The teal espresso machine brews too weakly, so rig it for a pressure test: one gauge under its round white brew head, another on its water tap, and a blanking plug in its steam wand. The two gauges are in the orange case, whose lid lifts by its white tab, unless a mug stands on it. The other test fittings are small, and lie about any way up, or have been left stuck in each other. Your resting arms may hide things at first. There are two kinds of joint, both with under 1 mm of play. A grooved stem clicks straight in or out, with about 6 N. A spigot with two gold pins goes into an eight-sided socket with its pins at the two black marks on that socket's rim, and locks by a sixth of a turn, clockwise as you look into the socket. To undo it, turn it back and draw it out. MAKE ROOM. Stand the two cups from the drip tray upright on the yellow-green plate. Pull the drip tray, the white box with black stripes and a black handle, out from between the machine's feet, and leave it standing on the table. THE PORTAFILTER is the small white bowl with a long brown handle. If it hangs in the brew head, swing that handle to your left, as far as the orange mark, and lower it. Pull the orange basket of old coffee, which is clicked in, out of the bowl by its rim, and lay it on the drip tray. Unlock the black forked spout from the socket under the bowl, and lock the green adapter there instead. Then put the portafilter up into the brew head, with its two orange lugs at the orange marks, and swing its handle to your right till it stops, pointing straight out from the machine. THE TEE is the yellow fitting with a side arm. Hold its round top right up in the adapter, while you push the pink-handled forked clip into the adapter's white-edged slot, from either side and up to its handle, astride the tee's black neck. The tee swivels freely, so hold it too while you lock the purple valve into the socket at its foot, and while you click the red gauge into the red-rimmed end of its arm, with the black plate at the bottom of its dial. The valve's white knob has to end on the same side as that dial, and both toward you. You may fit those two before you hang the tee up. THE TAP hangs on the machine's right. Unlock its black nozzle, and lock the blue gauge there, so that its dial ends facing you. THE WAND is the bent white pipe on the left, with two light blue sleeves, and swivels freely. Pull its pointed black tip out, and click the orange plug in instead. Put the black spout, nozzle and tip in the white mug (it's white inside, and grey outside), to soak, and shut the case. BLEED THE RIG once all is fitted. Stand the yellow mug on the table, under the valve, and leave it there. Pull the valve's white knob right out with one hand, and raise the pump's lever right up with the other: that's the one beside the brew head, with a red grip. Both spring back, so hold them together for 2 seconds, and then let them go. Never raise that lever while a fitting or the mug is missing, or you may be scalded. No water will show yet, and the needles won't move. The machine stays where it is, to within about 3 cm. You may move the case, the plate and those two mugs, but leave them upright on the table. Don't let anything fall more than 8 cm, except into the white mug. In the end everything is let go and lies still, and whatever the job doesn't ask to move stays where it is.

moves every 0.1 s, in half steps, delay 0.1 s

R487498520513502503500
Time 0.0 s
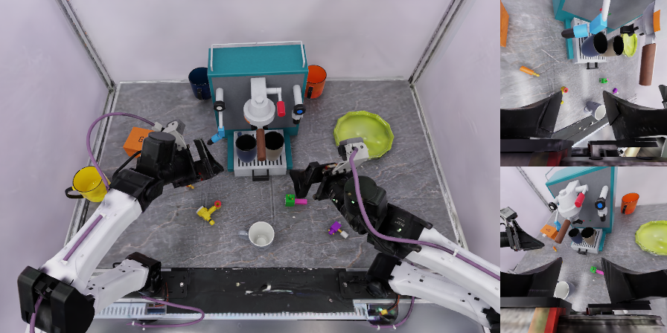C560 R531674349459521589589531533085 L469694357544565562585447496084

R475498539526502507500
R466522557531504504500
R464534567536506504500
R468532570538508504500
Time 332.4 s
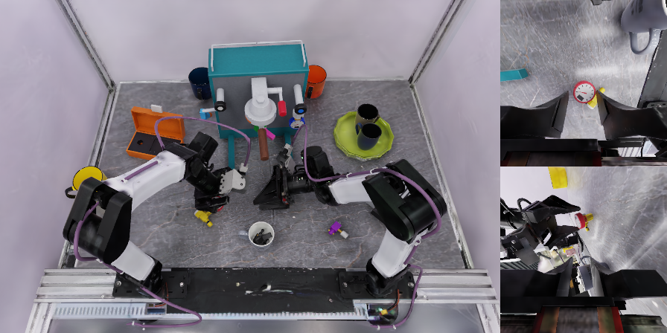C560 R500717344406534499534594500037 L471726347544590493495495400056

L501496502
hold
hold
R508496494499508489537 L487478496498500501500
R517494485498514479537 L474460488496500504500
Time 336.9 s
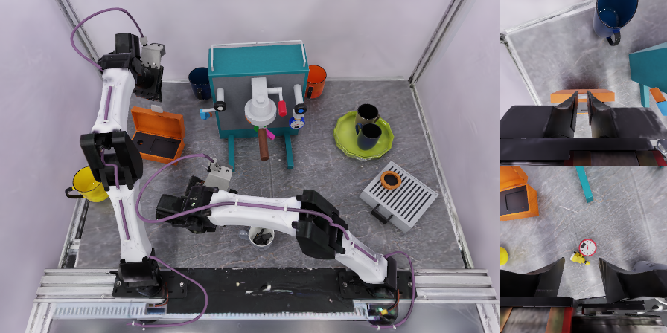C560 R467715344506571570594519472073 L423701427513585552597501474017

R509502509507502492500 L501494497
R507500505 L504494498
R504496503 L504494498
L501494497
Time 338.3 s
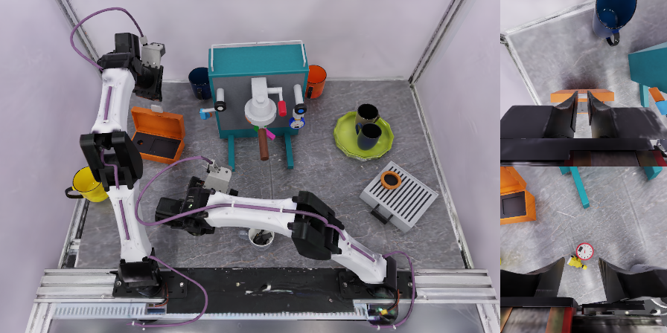C560 R469716345511567574595515472073 L423700427513584552597501474017

hold
L499506498
L499508498
L499508498
L500506500
L500504500
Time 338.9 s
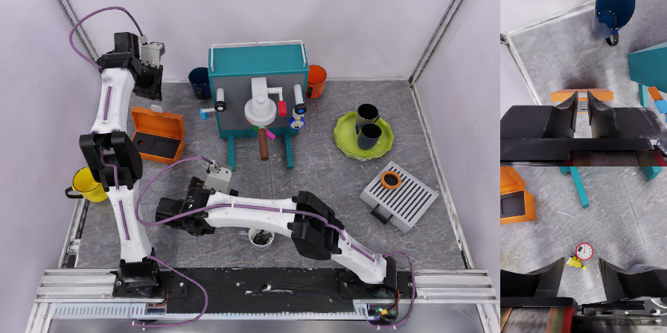C560 R469716345511567573595515472073 L423699427513584552597501474017

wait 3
L500514509
L500524518502500499500
L500534522
L501546529
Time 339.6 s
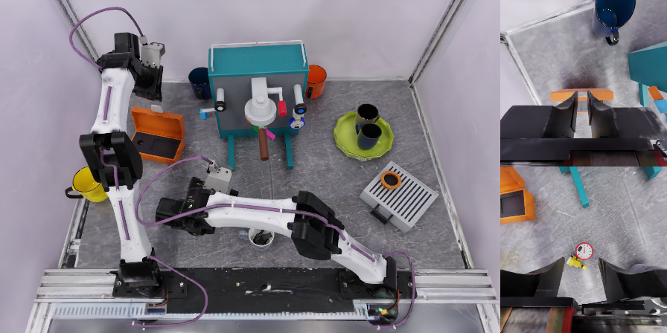C560 R469716345511567573595515472073 L423700427514584552597500474017

L499556521
L498566510
L495558489
L492530475
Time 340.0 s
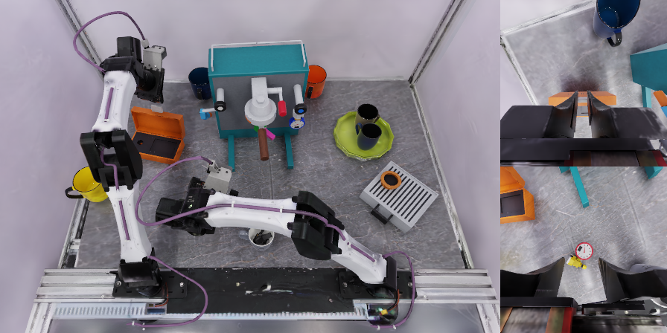C560 R469716345511567573595515472073 L423706428514585551597500474017

L489490470507500501500
L483460470516500501500
L479452477522500500500
L477460476524500499500
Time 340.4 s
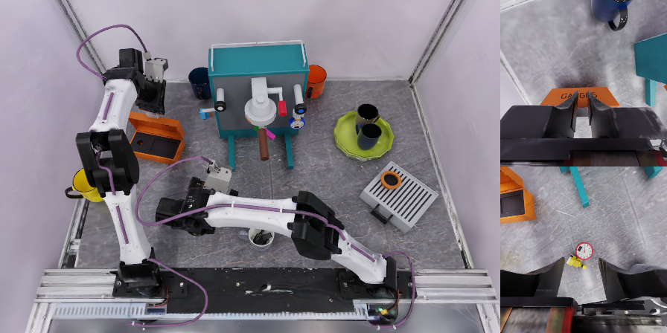C560 R469716345511567573595515472073 L423709421515586549596498474017

L479474475524500499500
L479486472523500497500
L481492471523500497500
L482492473524502499500
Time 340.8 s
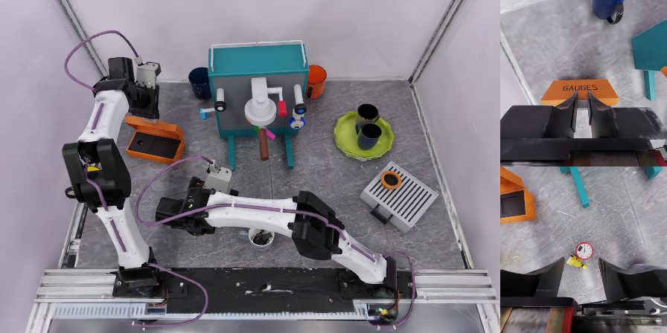C560 R469716345511567573595515472073 L421706413516582556597499474017

L481494476526502498500
L482496478526502498500
L482500478526502498500
L481504480526502498500
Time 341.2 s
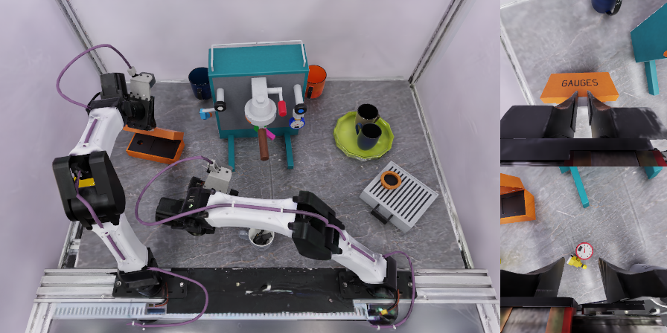C560 R469716345511567573595515472073 L419707406517577561597499474017

L484508481529502499500
L484510481529502499500
L483514484529502499500
L483514488530502498500
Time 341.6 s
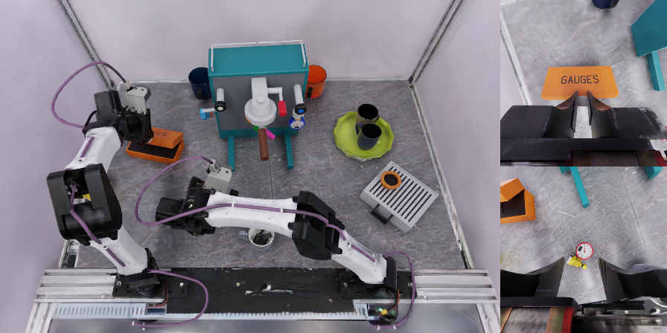C560 R469716345511567573595515472073 L417711399519571568597499474017

L485518492530502498500
L486520494530502498500
L487524493529502499500
L487528493526500498500
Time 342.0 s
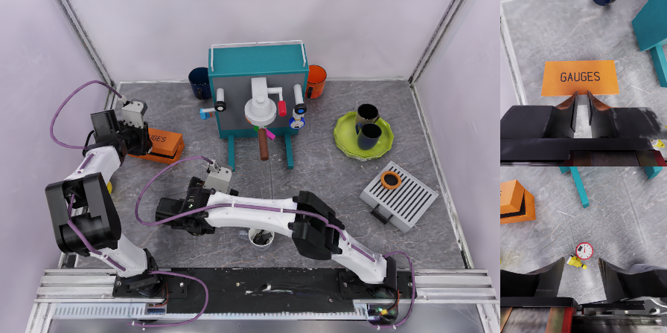C560 R469716345511567573595515472073 L416716394520565574597499474017

L492534488515500499500
L496534487508500498500
L496520493
L493508481
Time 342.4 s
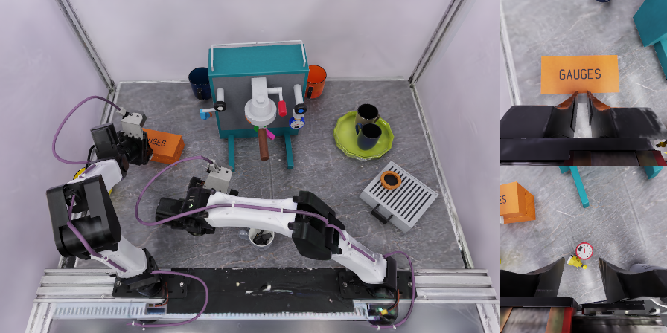C560 R469716345511567573595515472073 L415721391521560577597500474017

L490494471
L487480464
L487466464503500501500
L493478472
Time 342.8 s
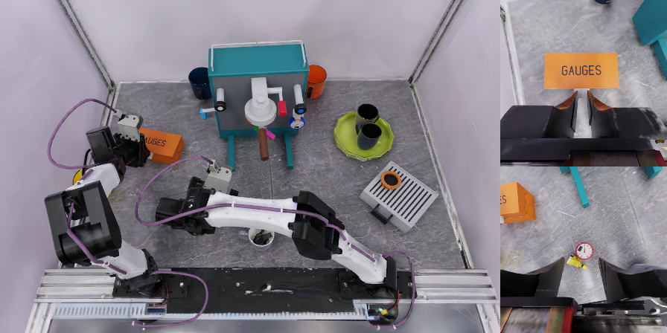C560 R469716345511567573595515472073 L414718389520558579597500475017

L497496481
L503516487495502498500
L502524490492502497500
L500524491494500496500
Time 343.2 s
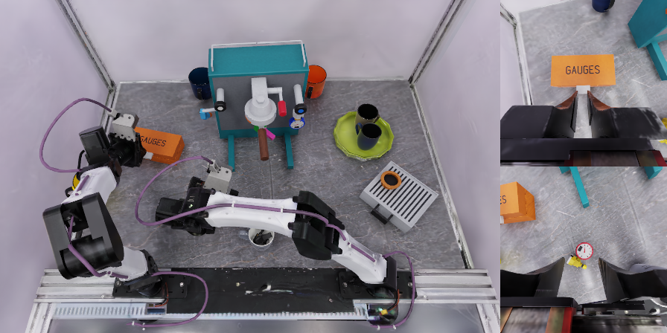C560 R469716345511567573595515472073 L413714387520556580597502475017

L501522493
L500520496
L499514498
L498508501
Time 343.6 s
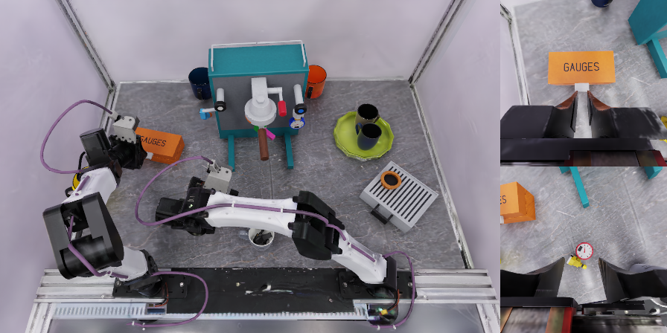C560 R469716345511567573595515472073 L413715386520558579597501474017

L499504503
hold
hold
hold
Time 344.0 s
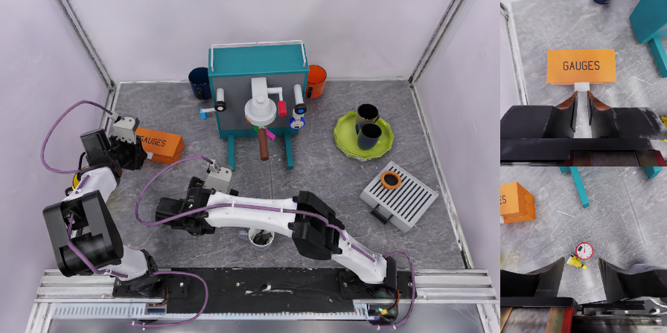C560 R469716345511567573595515472073 L413716385521558578597500475017

hold
hold
hold
hold
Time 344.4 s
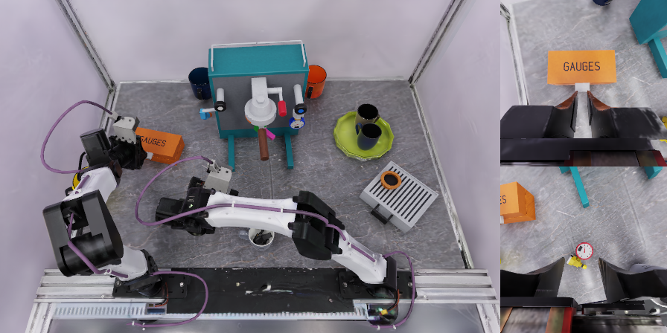C560 R469716345511567573595515472073 L413716386521558579597500475017

hold
R495514503503500505486
R489526505506498508486
R493536508508498507490
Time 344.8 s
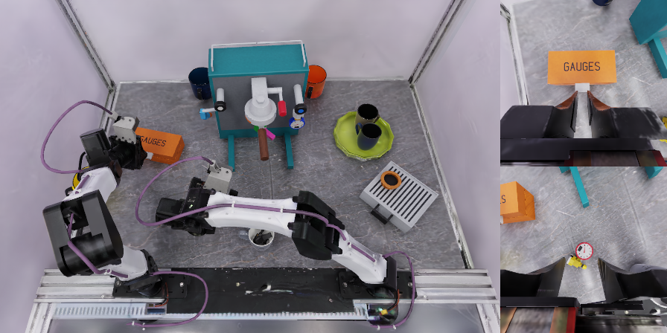C560 R469717344511567573595515472065 L413716386521558579597500475017

R493532513508496507500
R492518520508498507500
R493508526507498505500
R494502528507500505500
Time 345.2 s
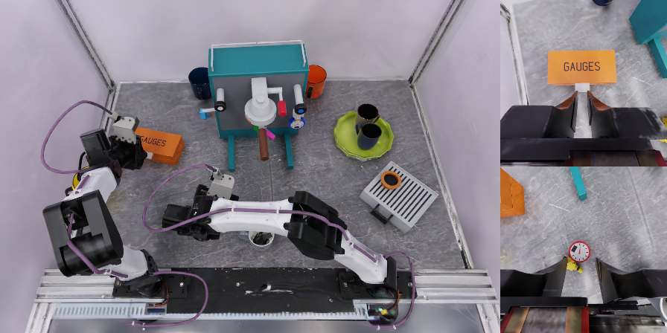C560 R470725344509567573595515474060 L413716386521558579597500475017

R503504532505502502500
R506502526
R503496519
R501494511
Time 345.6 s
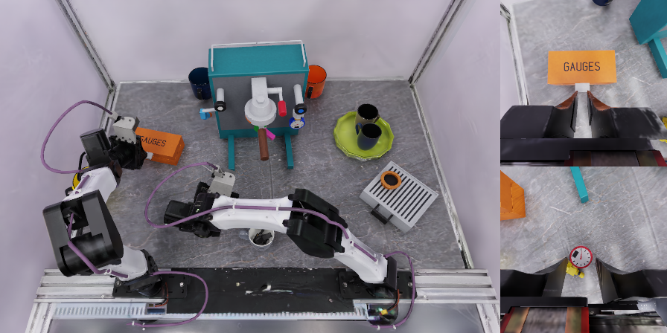C560 R470726347509567574595517473060 L413716386521558579597500475017

R500494509
R502496508
R502494508
R504496507
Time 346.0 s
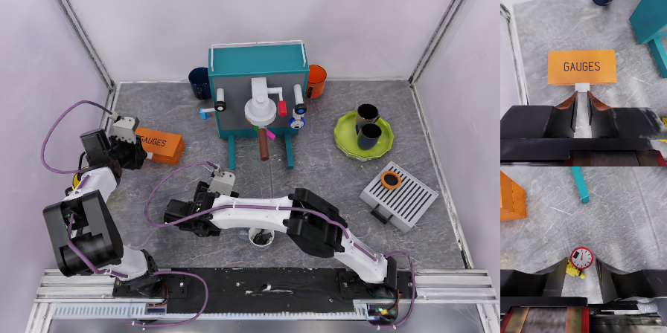C560 R470726347509567574595517474060 L413716386521558579597500475017

R504494507
R503494505
R502496504
R501496502
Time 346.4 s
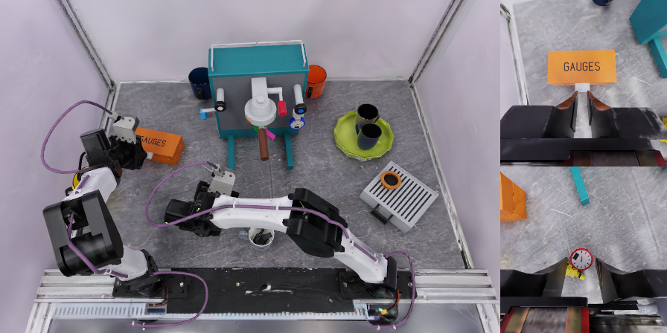C560 R470726348509566575595517474060 L413716386521558579597500475017

hold
hold
hold
hold
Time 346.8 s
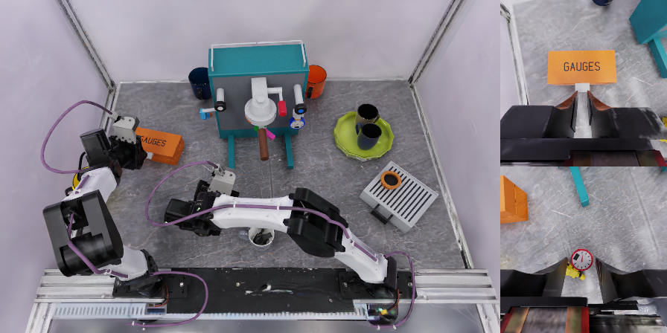C560 R470725348509565575595517474060 L413716386521558579597500475017

R500502500500500500460
R500502500500500500460
R499502498500500500460
R499502498500500500460
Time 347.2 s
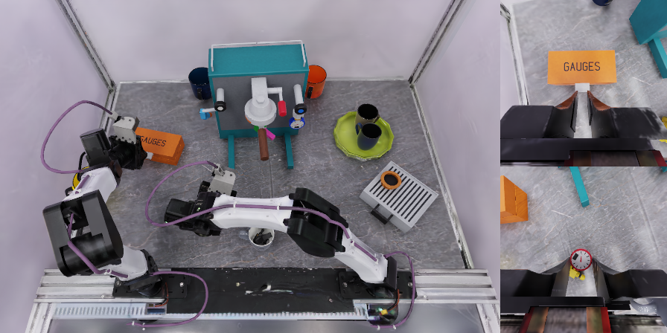C560 R470725348509565575595517474045 L413716386521558579597500475017

R499502498500500500460
R499502498500500500460
hold
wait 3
R504480498500498496490 L521492480496512497524
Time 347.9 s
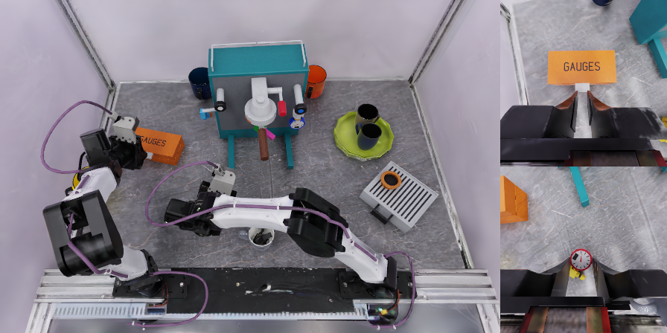C560 R470725348509565575595517474045 L413716386521558579597500475017

R505458497499498494490 L544486462494526496524
R496434496503486496490 L576464446495544494518
R481410494505476502490 L602436436501558493500
R482398482513454503490 L622412435507570492500
